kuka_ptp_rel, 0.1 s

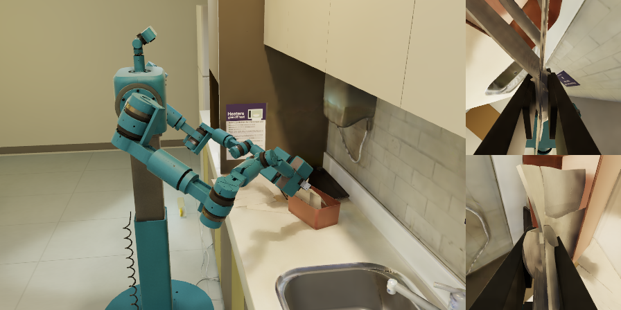R joints 152 -57 12 92 42 -41 -43, 644 -243 167, 62 46 -63, -64 -17 -75, 9. L joints 38 104 -17 -50 -32 9 -144, 614 -165 172, 51 -83 -25, 65 17 74, 9. Camera 125 -1769 884, 13 93 -34, 99 -14 0

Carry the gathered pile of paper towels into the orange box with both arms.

R: PTP_REL {A1 -0.30, A2 -0.18, A3 0.32, A4 -0.09, A5 -0.20, A6 -0.10, A7 -0.21}
R: GRIP(2.8)
L: PTP_REL {A1 -0.03, A2 0.05, A3 0.16, A4 0.32, A5 -0.04, A6 -0.34, A7 0.08}
L: GRIP(2.2)
